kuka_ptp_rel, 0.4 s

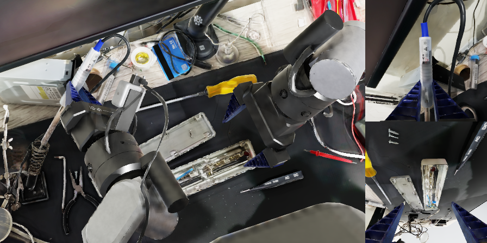R joints -36 -55 34 -100 -85 73 30, 333 -133 100, -4 46 -89, -100 -7 0, 89. L joints -23 17 -43 -102 -44 68 71, 509 114 159, 94 12 -31, -17 -63 -76, 20. Camera 126 47 1077, 27 -9 -96, -33 -94 0

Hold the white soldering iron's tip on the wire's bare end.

R: GRIP(89.7)
L: PTP_REL {A1 -5.84, A2 -2.14, A3 -2.01, A4 2.45, A5 2.83, A6 8.08, A7 2.83}
L: GRIP(0.0)
